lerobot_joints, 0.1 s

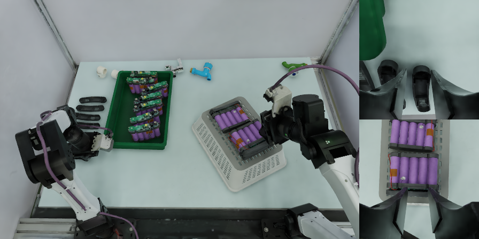R joints 14 54 58 -44 -12 -9, 249 -211 238, 68 38 -63, 49 -87 0, 31. L joints 22 105 63 -54 11 114, 276 417 18, -1 -23 -97, -100 2 1, 36. Camera -177 4 963, 54 6 -84, 2 -100 -6
{"right_j1.pos": 14.1, "right_j2.pos": 53.9, "right_j3.pos": 58.2, "right_j4.pos": -44.4, "right_j5.pos": -11.9, "right_j6.pos": -9.2, "right_grip.pos": 35, "left_j1.pos": 22.4, "left_j2.pos": 104.8, "left_j3.pos": 62.7, "left_j4.pos": -54.1, "left_j5.pos": 11.4, "left_j6.pos": 114.1, "left_grip.pos": 41}

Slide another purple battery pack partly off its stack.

{"right_j1.pos": 14.1, "right_j2.pos": 53.9, "right_j3.pos": 58.2, "right_j4.pos": -44.4, "right_j5.pos": -11.9, "right_j6.pos": -9.2, "right_grip.pos": 34, "left_j1.pos": 22.8, "left_j2.pos": 99.0, "left_j3.pos": 60.5, "left_j4.pos": -54.6, "left_j5.pos": 11.7, "left_j6.pos": 114.7, "left_grip.pos": 41}
